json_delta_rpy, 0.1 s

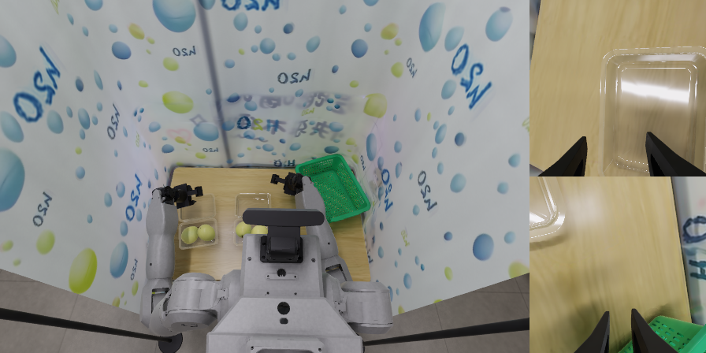R 598 -51 111, 41 24 -88, 91 -21 36, 17. L 511 397 132, 41 -32 -85, -91 -23 -35, 44. Camera -115 30 1343, 53 2 -85, 3 -100 -1

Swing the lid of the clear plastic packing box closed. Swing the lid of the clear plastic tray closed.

{"right": {"position": {"x": -5.9, "y": 15.5, "z": 0.5}, "rotation": {"roll": 1.5, "pitch": 0.4, "yaw": 2.2}, "grip": 0.28}, "left": {"position": {"x": 4.5, "y": -2.1, "z": -4.3}, "rotation": {"roll": -1.6, "pitch": 0.6, "yaw": -0.7}, "grip": 0.40}}
